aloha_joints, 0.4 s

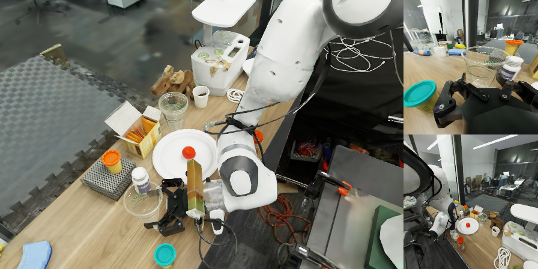R joints -20 58 27 -122 148 122 -20, 594 226 41, 79 55 -26, 57 -82 -1, 83. Camera 295 430 723, 34 -56 -75, -86 -52 0
[-0.353, 1.009, 0.474, -2.137, 2.577, 2.129, -0.341, 1.00]

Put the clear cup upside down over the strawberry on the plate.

[-0.357, 1.003, 0.475, -2.145, 2.570, 2.128, -0.347, 1.00]
